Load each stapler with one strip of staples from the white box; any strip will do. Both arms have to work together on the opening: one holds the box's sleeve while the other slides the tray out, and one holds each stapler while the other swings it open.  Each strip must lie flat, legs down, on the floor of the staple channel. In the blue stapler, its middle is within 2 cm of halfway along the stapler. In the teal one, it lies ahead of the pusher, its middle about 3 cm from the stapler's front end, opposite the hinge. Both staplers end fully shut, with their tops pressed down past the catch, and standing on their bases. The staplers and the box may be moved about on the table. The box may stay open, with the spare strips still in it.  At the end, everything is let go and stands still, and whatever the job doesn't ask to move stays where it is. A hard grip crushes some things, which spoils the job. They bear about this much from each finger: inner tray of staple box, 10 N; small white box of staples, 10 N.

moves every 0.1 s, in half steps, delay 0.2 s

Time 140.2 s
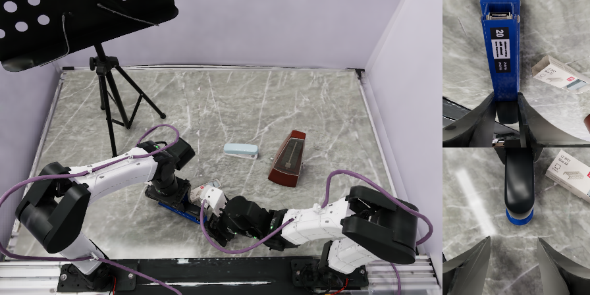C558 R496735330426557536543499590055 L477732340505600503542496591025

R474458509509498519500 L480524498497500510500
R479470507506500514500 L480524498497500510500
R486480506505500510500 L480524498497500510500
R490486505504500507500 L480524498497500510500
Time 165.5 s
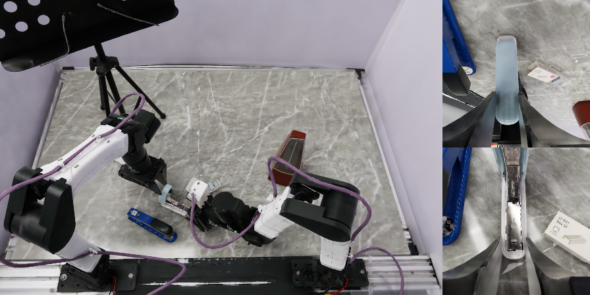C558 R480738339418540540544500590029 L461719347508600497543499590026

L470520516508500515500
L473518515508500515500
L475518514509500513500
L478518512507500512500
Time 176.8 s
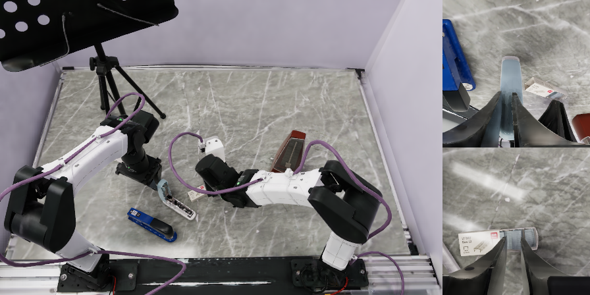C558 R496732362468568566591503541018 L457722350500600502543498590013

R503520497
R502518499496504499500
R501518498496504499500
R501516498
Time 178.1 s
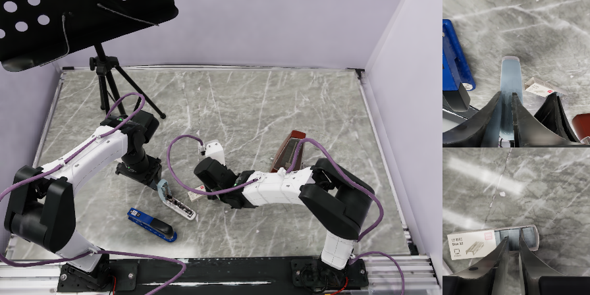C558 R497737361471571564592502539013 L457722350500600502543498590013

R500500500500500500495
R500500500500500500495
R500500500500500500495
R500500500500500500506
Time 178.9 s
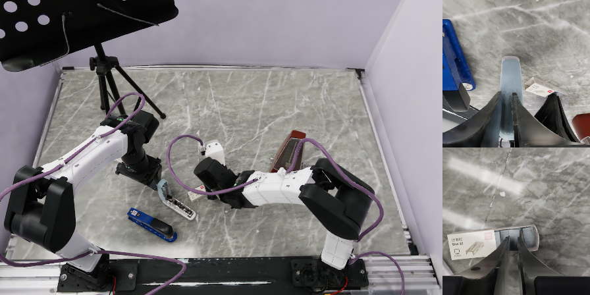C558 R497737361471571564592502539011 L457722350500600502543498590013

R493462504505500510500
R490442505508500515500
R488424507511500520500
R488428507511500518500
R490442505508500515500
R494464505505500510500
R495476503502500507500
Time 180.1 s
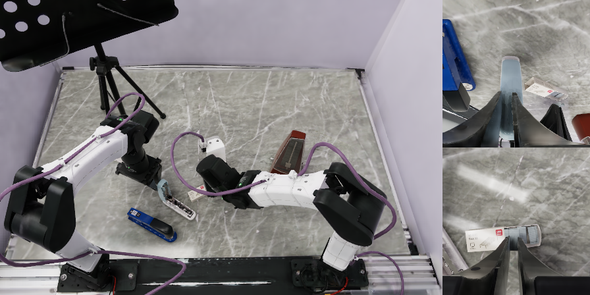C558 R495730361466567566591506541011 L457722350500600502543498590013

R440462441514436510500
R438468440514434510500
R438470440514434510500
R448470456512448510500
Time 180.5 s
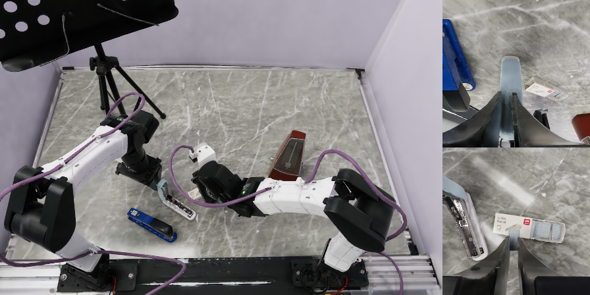C558 R489726352448563557576505565011 L457722350500600502543498590013

R451472459511452512500
R457476463511456512500
R459482463509458511500
R464482467510464509500
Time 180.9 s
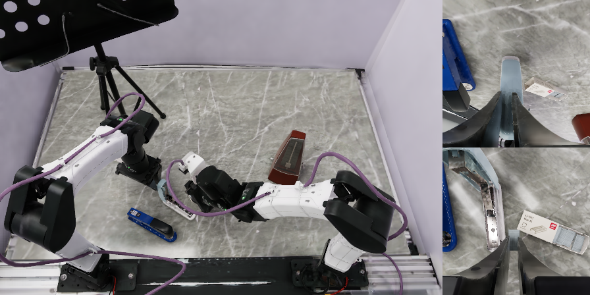C558 R483726346436561546560503580011 L457722350500600502543498590013

R469490477508472509500
R477498485506480508500
R484508491502486507500
R485514494503488505500
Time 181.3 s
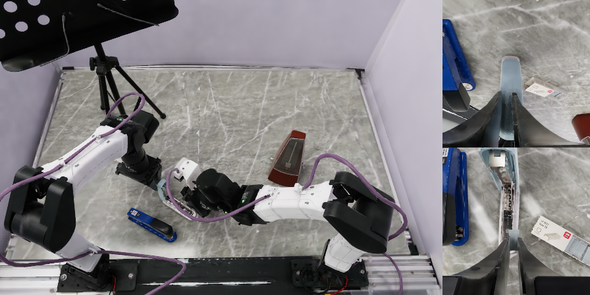C558 R480725342429558540550502586011 L457722350500600502543498590013

R485516494501488504500
R487516494501490504500
R487508494501490504500
R487500496503490505500
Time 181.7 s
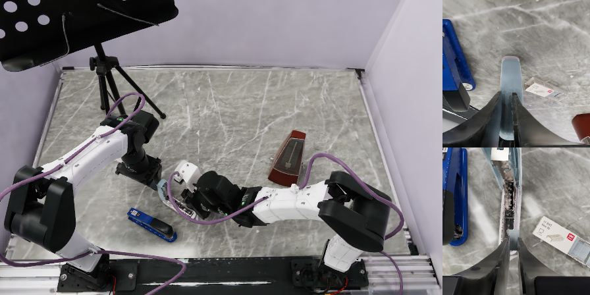C558 R480727342428558539549502587011 L457722350500600502543498590013

R487496496503490505500
R487496496503490505500
R487498496501492504500
R489500495501492504500
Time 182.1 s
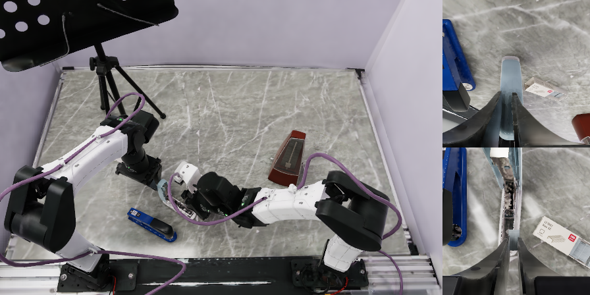C558 R480728342428557539548501588011 L457722350500600502543498590013

R491500495501492502500
R495500496501494502500
R496498499
hold
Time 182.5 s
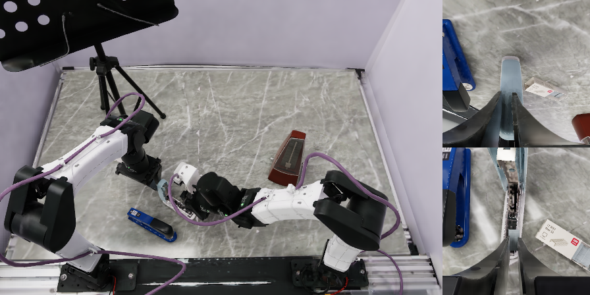C558 R479728341426556537546502589011 L457722350500600502543498590013

hold
hold
hold
R501502498499508498500
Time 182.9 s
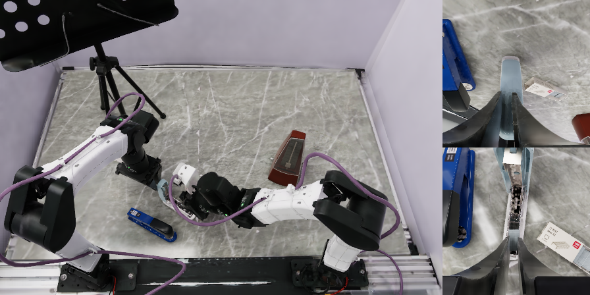C558 R478728341425555536544502590011 L457722350500600502543498590013

R499502496501516498500
R496502493501522498500
R496500491501528498500
R498498499498524499500
R502496507498520499500
R503494511498516499500
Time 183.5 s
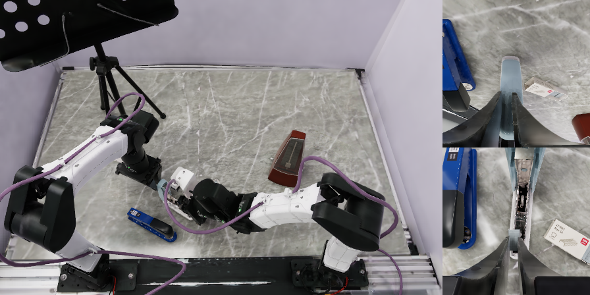C558 R477728338427556540548500588011 L457722350500600502543498590013

R501494511500512500500
R502494509500510500500
R500494506500508500500
R498494506498506499500
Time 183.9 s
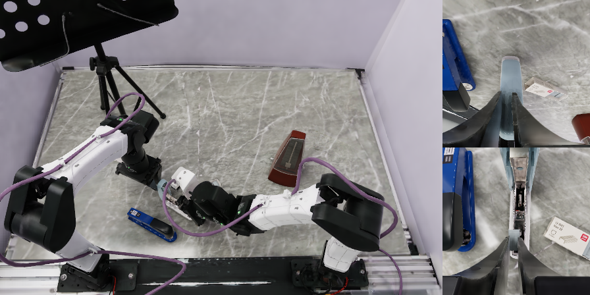C558 R477728339429556543552501585011 L457722350500600502543498590013

R497494503
R496492501
R494492500
R496494501
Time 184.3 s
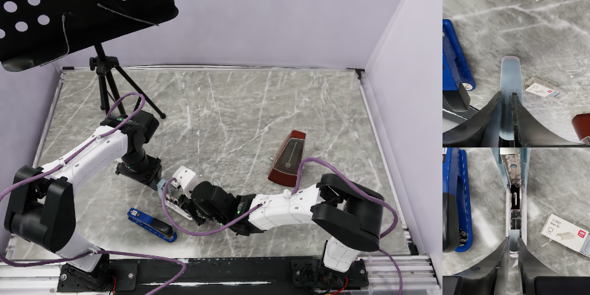C558 R478729339431557545555501584011 L457722350500600502543498590013

R496496499
R496496499
hold
hold
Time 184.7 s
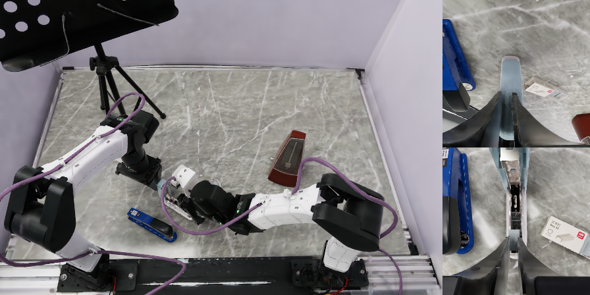C558 R478728340431556545555501583011 L457722350500600502543498590013

hold
R500504500501500498500
R500510500501498496500
R502516501
R504520501500498494500
R506522500500498492500
R506522500500498492500
R504516501502498494500
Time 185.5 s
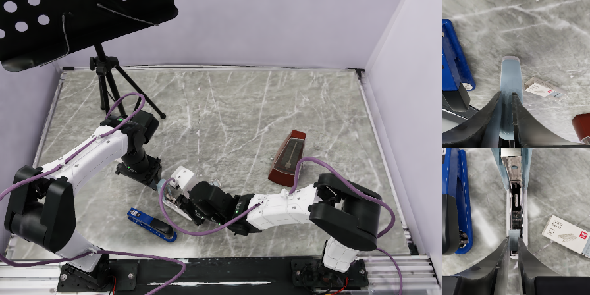C558 R478729339431557545555501583011 L457722350500600502543498590013

R504512501502498494500
R504506501
R504504501
R504504501
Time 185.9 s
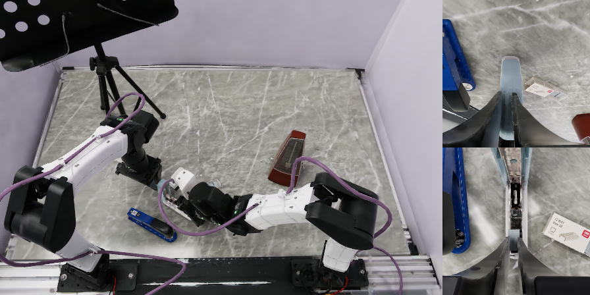C558 R478731339433559544555500583011 L457722350500600502543498590013

R504504501
R504504501
R504504501
R502504501
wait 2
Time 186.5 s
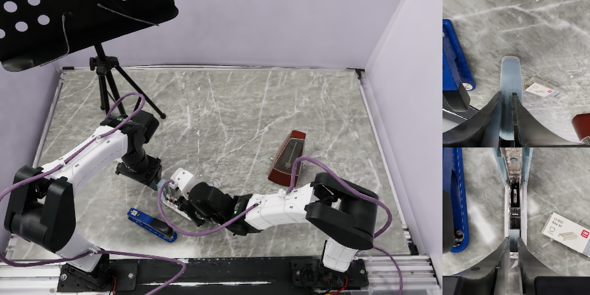C558 R478732339433560544554499584011 L457722350500600502543498590013

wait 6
R502502501
R503502503498500501500
R503502503
R503502503495500503500
R503502505493500504500
R503502503493500504500
R502502501493498504500
R502502501493498504500
R502502501493498504500
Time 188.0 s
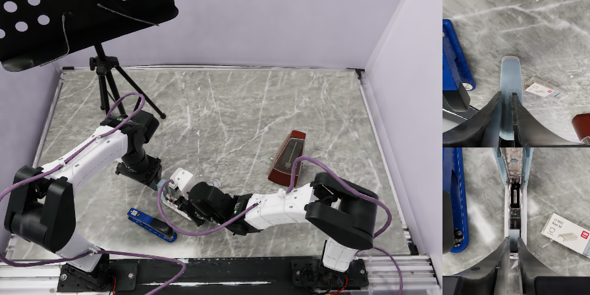C558 R478732340433560544554499584011 L457722350500600502543498590013

R502502501494500505500
hold
R502504499
R502504499
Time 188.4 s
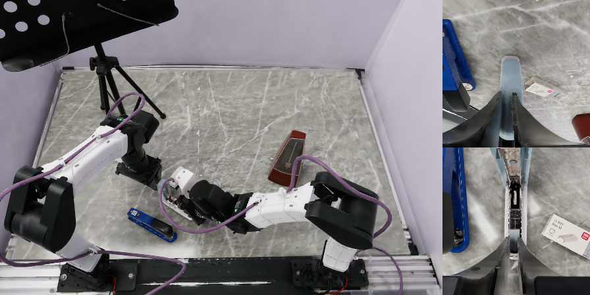C558 R478732340432560542553501585011 L457722350500600502543498590013

R502504499
R502504499
R502504499
R504504499
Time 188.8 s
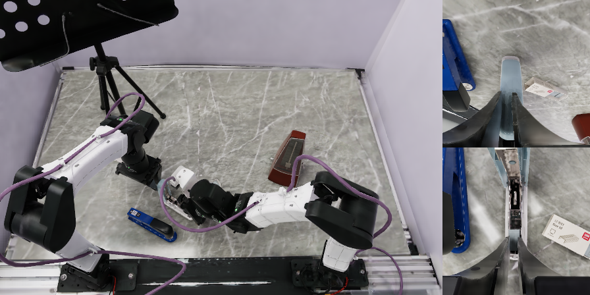C558 R478732340431559542554503584011 L457722350500600502543498590013

R504504499
R504504499
R504504499
R504504499
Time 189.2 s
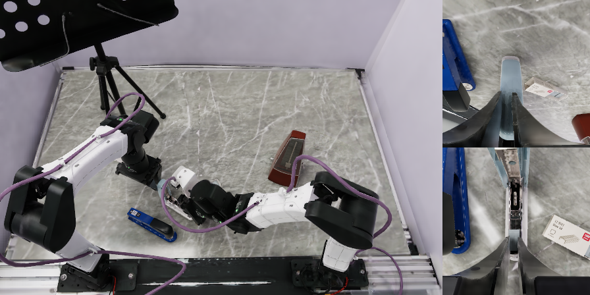C558 R478732340431558542554503584011 L457722350500600502543498590013

R504504499502496494500
R506504500504494493500
R506504500504494493500
R506504500504496493500
R504504499504496495500
R506504502502498494500
R506504502502498494500
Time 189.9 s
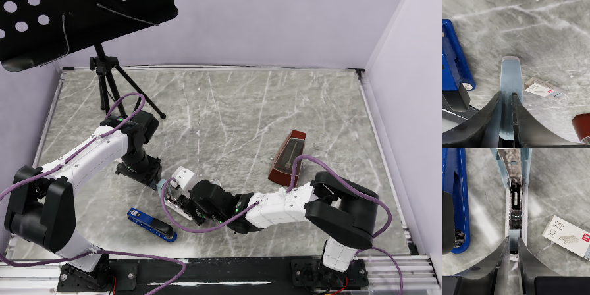C558 R478732340430558542553502585011 L457722350500600502543498590013

R504504499
R504504499
R504504501
R504504499
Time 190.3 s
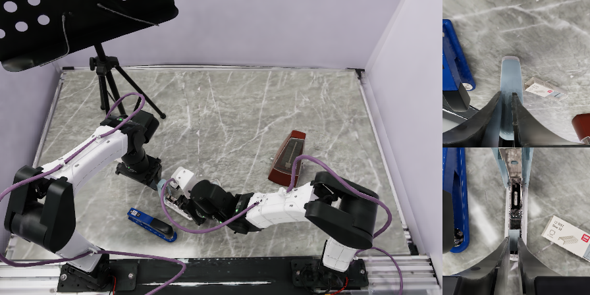C558 R478732340430558542552501585011 L457722350500600502543498590013

R504504499
R504504499
R504504499
R504504499
R504504499499500498539
R504504499499500498539
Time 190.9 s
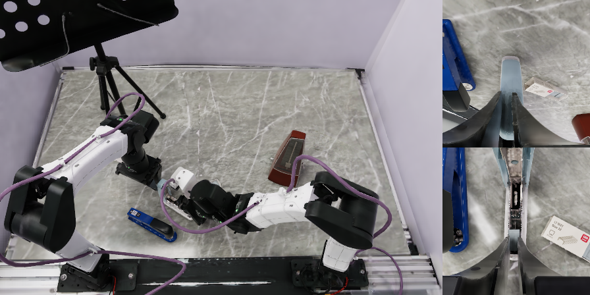C558 R478732340431559542552500586011 L457722350500600502543498590013

R502504501501500498530
R490488505504500507500
R481480509505500512500
R479478508504500514500
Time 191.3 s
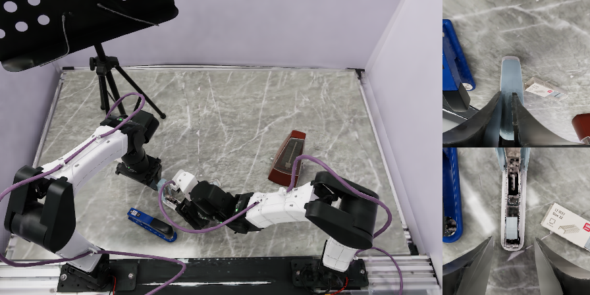C558 R481735339435564540551499586049 L457722350500600502543498590013

R481478509504500514500
R484488504509502519500
R492500500512502524500
R500510494514504525500
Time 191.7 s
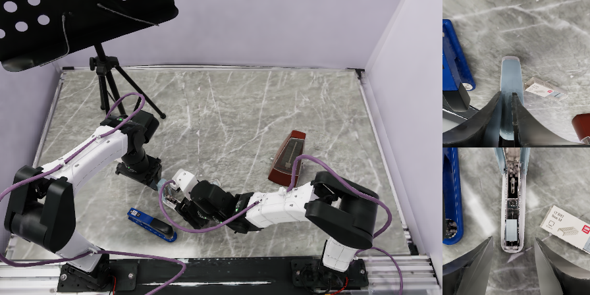C558 R480734339433562541552499586049 L457722350500600502543498590013

R501512496514506525500
R492500498514504525500
R485492494515504527500
R486492492513502527500
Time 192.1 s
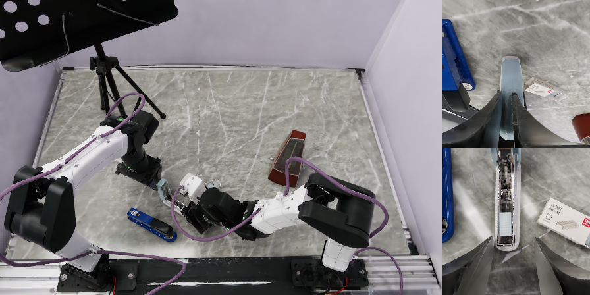C558 R483738340430556545553499585049 L457722350500600502543498590013

R491496489514502525500
R494498492509502519500
R496498491505502512500
R496500491
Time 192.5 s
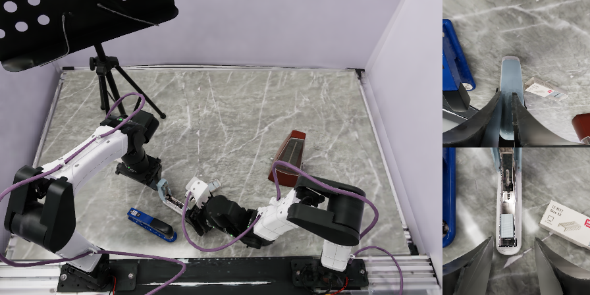C558 R482738339425546549554500584049 L457722350500600502543498590013

R496500491
R497500489
R496500491
R498500491
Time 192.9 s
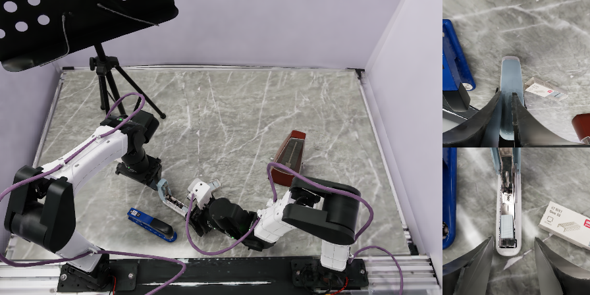C558 R481738340424541550555500583049 L457722350500600502543498590013

R499502496500500500466
R501500498500500500466
R500500500500500500475
R501500498500500500488
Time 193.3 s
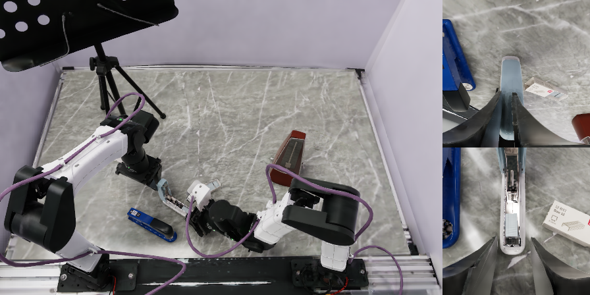C558 R481738338424541550555499584034 L457722350500600502543498590013

R501500498500500500488
R501500498500500500488
hold
hold
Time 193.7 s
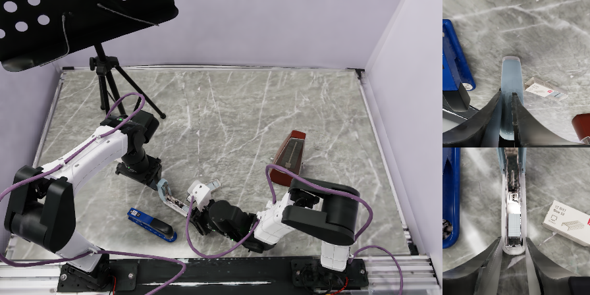C558 R481738338424541550555499584028 L457722350500600502543498590013

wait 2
L506496500500506500500
L512494501500514500500
L518490503500520500500
L521488506502524501500
L525488499502520501500
L528490489500516500500
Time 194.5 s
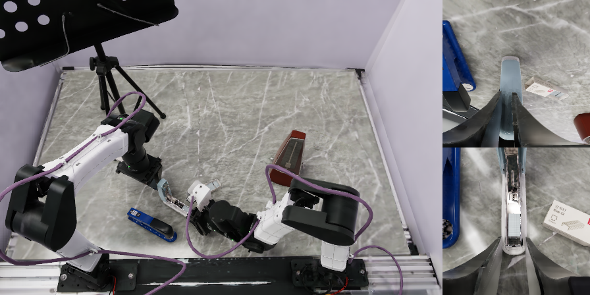C558 R481738338424541551555499583028 L457722351500600502546498589013

L528492483500510500500
L530492482498506499500
L533494480
L535496479
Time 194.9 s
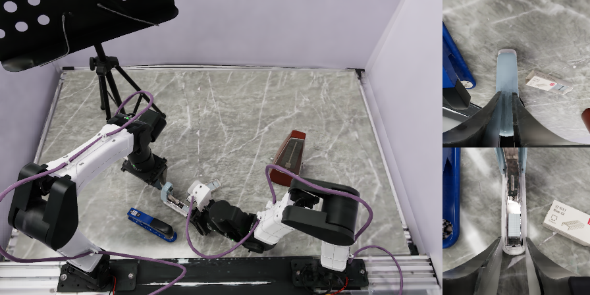C558 R481738338424541551555499583028 L461721350501600503552497585013

L538502478
L541506474
L541516474
L541524472
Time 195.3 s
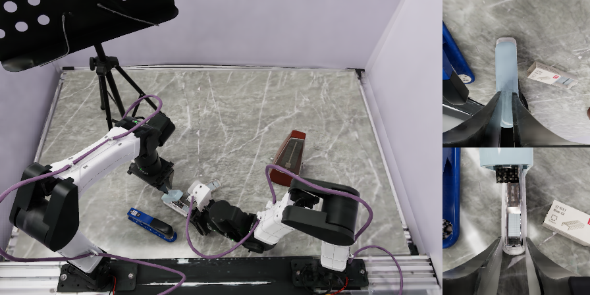C558 R481738338424541551555499583028 L465721348501600503554497584013

L537534473
L536542475
L525532484
L522534488
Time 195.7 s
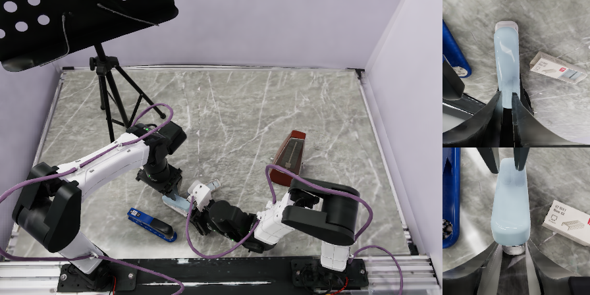C558 R481738338424541551555499583028 L471724343501600502555498584013

L519530491
L519534491
L515528490
L513528491
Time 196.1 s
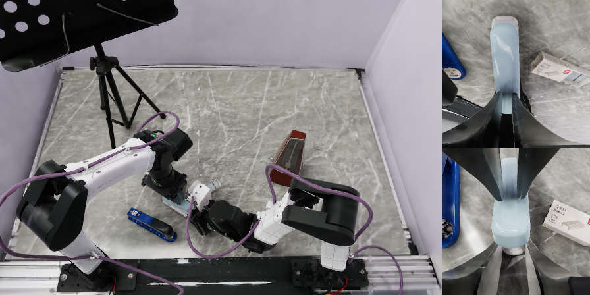C558 R481738338424541551555499583028 L474727342501600502554498584013

L510524493
L509526492
L509528490
L510534488
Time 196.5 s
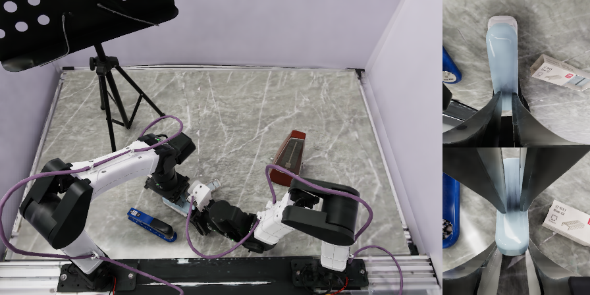C558 R481738338424541551555499583028 L475730342501600502553498585013

L510534488
L510534488
L510534488
L509534490
L510534488
L510534488
L510534488
L509534490
L510534488
L510534488
L510534488
L509534490
L510534488
L510534488
R500500500500500500522 L509530490
R500500500498500499522 L509528492
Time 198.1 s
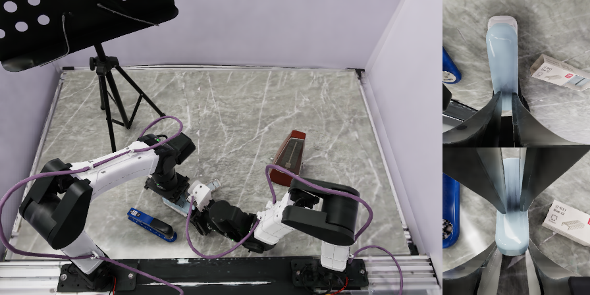C558 R481738338424541551555499583028 L475730342501600503553497585013

R500500500500500500519 L509528492
L509528492
R512486493 L509528492
R520472487 L509528492
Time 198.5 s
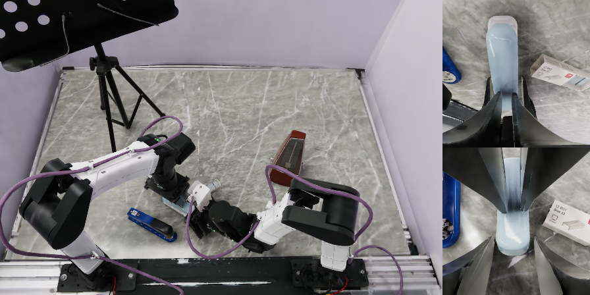C558 R481738338424541550555499584049 L475730342501600503553497585013

R528464483 L509528492
R519464491 L509528492
R516468496499502502500 L509528492
R518480497 L509528492
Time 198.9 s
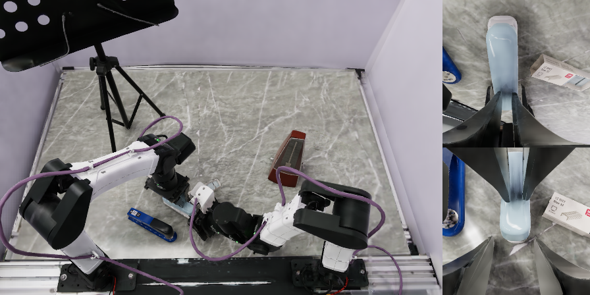C558 R484735336423541549554499584049 L475730342501600503553497585013

R520484495 L509528492
R516480496 L509528492
R512478495 L509528492
R513482498499502502500 L509528492
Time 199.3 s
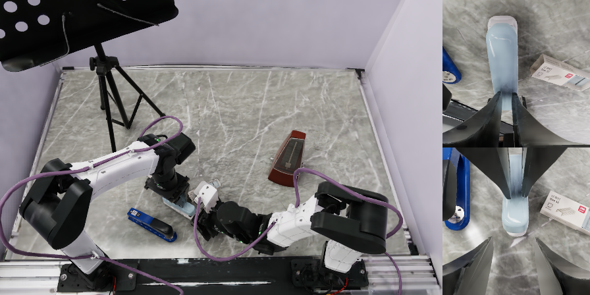C558 R486732335423542549554500584049 L475730342501600503553497585013

R513482498 L509528492
R513484499 L509528492
R508486502 L509528492
R503490503 L509528492
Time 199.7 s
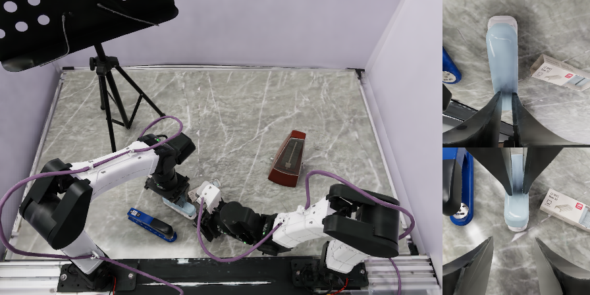C558 R488730333423542548553500585049 L475730342501600503553497585013

R501494502 L509528492
R501494504 L509528492
R501492504 L509528492
R501492504 L509528492
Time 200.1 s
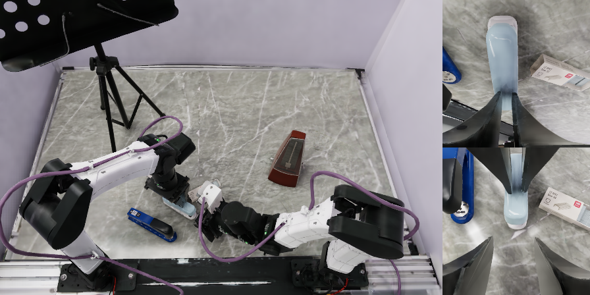C558 R489729333423542548553500585049 L475730342501600503553497585013

R501492504 L509528492
R501494504 L509528492
R501498504 L509528492
L509528492
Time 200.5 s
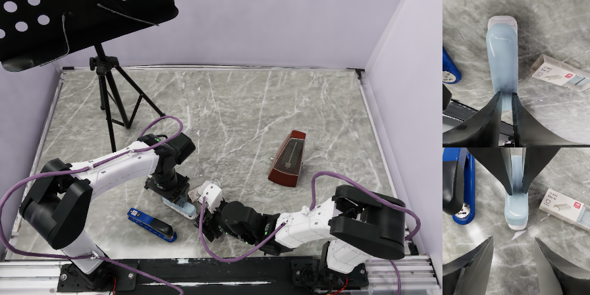C558 R488728333423541549553501584049 L475730342501600503553497585013

L509528492
L509528492
L509528492
R500470500 L506504493
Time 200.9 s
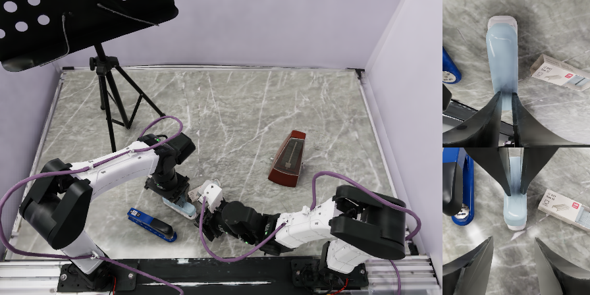C558 R489728333423541549554500584049 L475730342501600503553497585013

R500440500 L504480495
R500410500 L502456499
R493390502 L502434501
R491422504 L493412502500500500539
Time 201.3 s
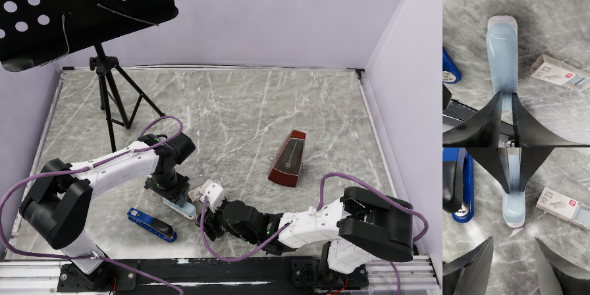C558 R490727333424542549554500584049 L475730342501600503553497585013

R496468501498498493500 L481404494499502502539
R502506501497500489500 L473406486498502501530
R499512502497498489500 L458422486
R493500502 L450442486
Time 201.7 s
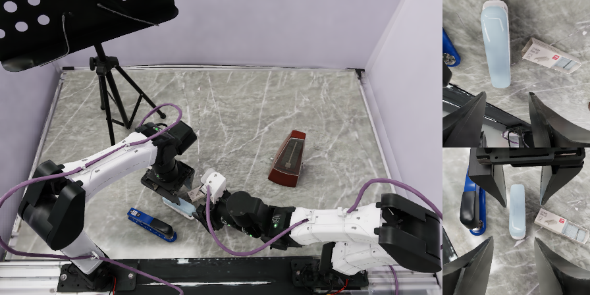C558 R489712333422538550554501584049 L476719344502600503553496585051

R491496504 L448458485
R489492503 L458464488
R491494504 L468466489
R494498500 L475468493502506499500
